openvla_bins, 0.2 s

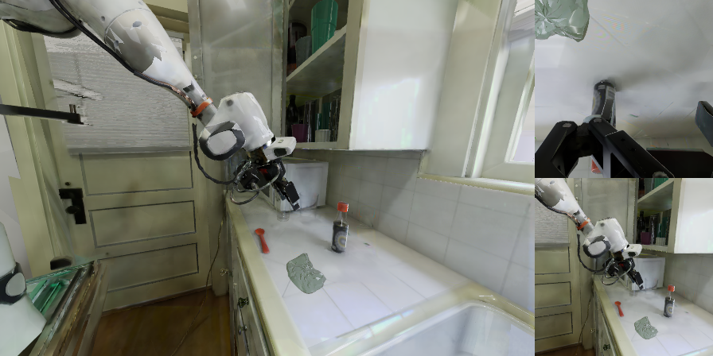R 73 80 539, 43 80 41, -35 -27 90, 76. Camera 353, 1 -98 -19

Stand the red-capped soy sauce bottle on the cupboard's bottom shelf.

152 137 128 129 166 102 217
